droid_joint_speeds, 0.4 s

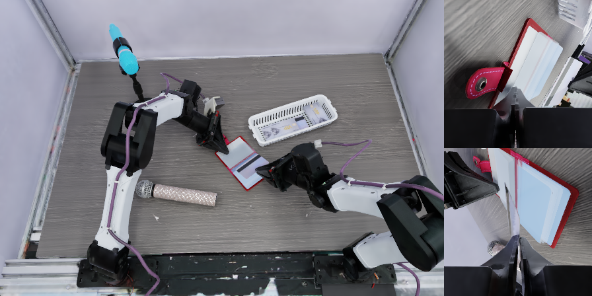R joints 31 81 22 20 -5 86, 267 -82 58, 62 49 -62, -49 -38 -79, 2. L joints -21 138 98 -40 53 -14, 361 21 16, -18 -79 -59, -10 -58 81, 0. Camera -166 14 960, 49 2 -87, -1 -100 -2

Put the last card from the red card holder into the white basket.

[-0.15, -0.13, 0.39, -0.69, -0.01, 0.03, 1.00, -0.01, -0.10, 0.05, -0.14, 0.00, -0.01, 1.00]
